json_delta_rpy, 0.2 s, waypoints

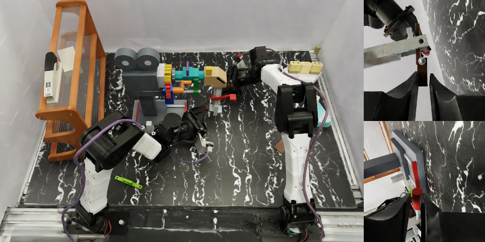R 479 -97 69, 13 87 -48, -10 -47 -88, 13. L 381 -42 85, 58 -79 -20, -2 23 -97, 13. Camera -172 -4 921, 52 4 -85, 2 -100 -4

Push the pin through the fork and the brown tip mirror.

{"right": {"position": {"x": -6.7, "y": 1.7, "z": 4.3}, "rotation": {"roll": -0.8, "pitch": -3.5, "yaw": 0.5}, "grip": 0.00}, "left": {"position": {"x": 0.8, "y": 1.0, "z": -0.4}, "rotation": {"roll": 0.0, "pitch": 0.0, "yaw": 0.3}, "grip": 0.00}}
